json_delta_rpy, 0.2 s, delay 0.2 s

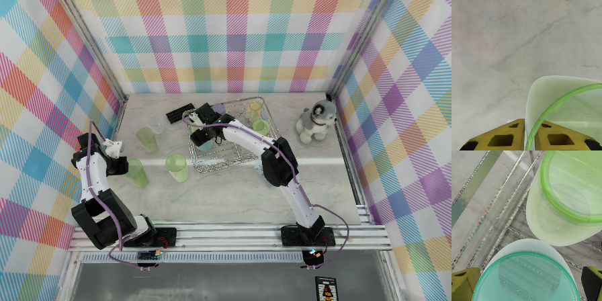R 423 114 106, 41 41 -82, 71 -71 0, 70. L 247 422 128, 33 -2 -94, 5 -100 4, 6. Camera -161 -1 960, 50 1 -86, 0 -100 -1

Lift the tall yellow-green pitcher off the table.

{"right": {"position": {"x": -9.0, "y": -5.9, "z": 29.3}, "rotation": {"roll": 5.0, "pitch": -0.2, "yaw": -1.9}}, "left": {"position": {"x": -1.5, "y": -12.6, "z": 34.6}, "rotation": {"roll": -6.0, "pitch": -3.8, "yaw": 1.4}, "grip": 0.00}}
